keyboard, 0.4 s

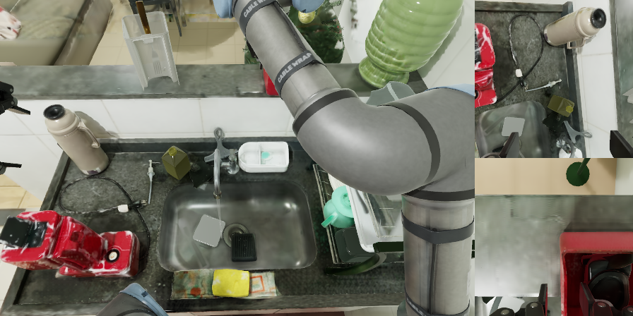R 98 525 689, 0 100 0, 100 0 4, 34. L -360 365 275, -1 89 46, 9 -45 89, 87. Camera 901, 1 84 55, 100 -1 0

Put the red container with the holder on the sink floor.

R> f3 x1
